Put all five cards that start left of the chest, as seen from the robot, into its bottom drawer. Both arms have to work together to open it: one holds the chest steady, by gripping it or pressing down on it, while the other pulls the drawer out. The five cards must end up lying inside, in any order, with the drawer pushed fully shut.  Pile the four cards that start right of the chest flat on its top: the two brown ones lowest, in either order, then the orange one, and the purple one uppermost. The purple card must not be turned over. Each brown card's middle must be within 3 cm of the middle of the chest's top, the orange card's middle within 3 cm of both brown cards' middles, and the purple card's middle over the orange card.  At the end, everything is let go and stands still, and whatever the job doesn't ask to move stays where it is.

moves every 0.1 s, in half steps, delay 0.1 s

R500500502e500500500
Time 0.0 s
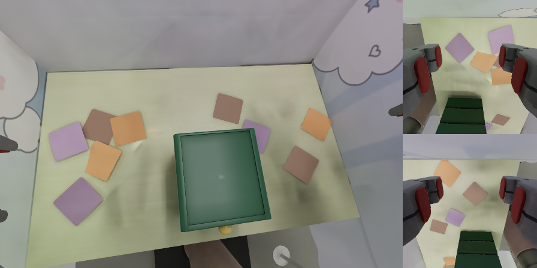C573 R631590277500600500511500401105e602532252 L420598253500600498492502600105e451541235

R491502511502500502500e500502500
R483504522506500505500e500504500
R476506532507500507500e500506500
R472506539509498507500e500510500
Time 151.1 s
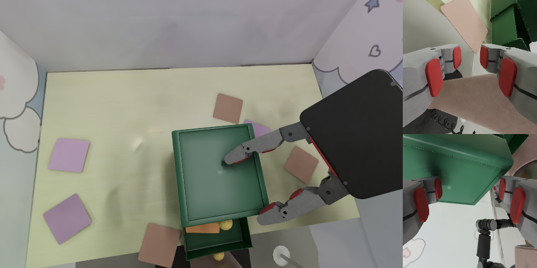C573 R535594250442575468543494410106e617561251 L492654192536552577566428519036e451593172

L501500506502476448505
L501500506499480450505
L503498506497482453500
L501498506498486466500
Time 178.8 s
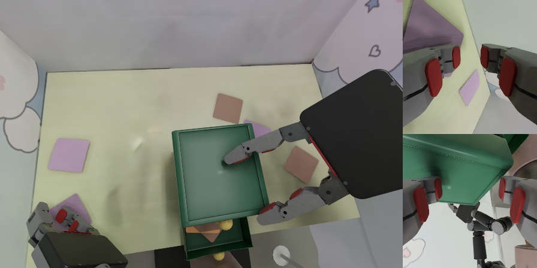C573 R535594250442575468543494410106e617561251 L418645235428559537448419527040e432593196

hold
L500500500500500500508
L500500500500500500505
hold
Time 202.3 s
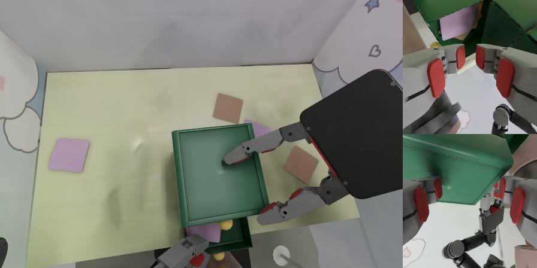C573 R535594250442575468543494410106e617561251 L516625216569556546491444583025e444561228

hold
hold
hold
hold
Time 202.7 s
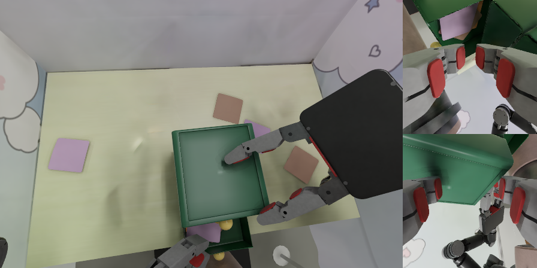C573 R535594250442575468543494410106e617561251 L516625216569556546491444583025e444561228

hold
hold
hold
hold
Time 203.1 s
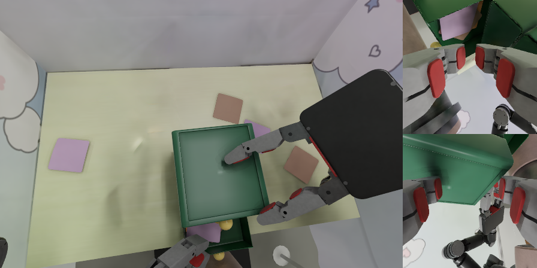C573 R535594250442575468543494410106e617561251 L516625216569556546491444583025e444561228

hold
hold
hold
hold
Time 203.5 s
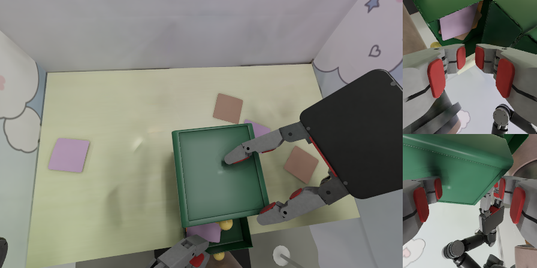C573 R535594250442575468543494410106e617561251 L516625216569556546491444583024e444561228

hold
hold
hold
hold
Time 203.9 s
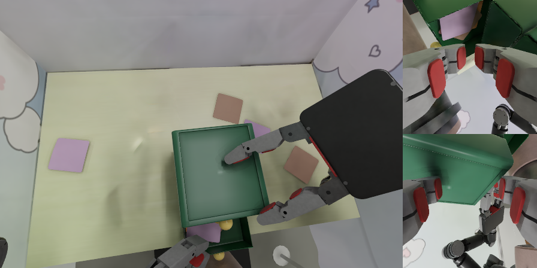C573 R535594250442575468543494410106e617561251 L516625216569556546491444583024e444561228

hold
hold
hold
hold
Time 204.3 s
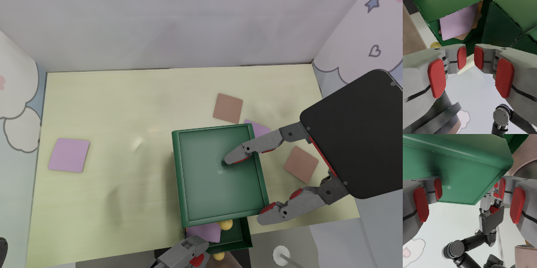C573 R535594250442575468543494410106e617561251 L516625216569556546491444583023e444561228

hold
hold
hold
hold
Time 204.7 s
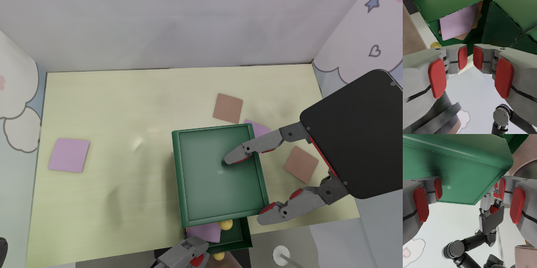C573 R535594250442575468543494410106e617561251 L516625216569556546491444583022e444561228

hold
hold
hold
hold
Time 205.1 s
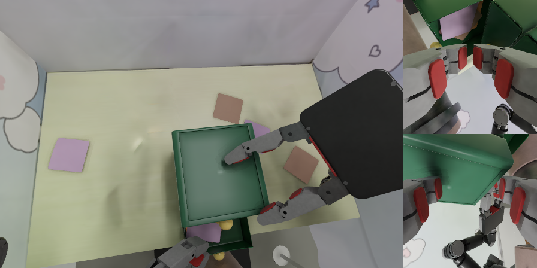C573 R535594250442575468543494410106e617561251 L516625216569556546491444583021e444561228

hold
hold
hold
hold
